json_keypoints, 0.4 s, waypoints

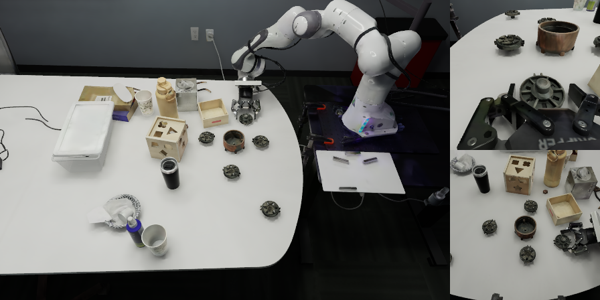R 476 -161 14, -2 92 -40, 100 1 -2, 88. Camera 533 977 1140, 3 -64 -77, -100 -4 0
{"arm": {"points": [478.2, -270.9, 62.4, 421.8, -161.6, 15.7, 529.4, -160.2, 13.1]}}

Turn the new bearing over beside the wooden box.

{"arm": {"points": [475.9, -266.8, 62.8, 420.5, -157.7, 14.6, 528.1, -156.3, 14.3]}}
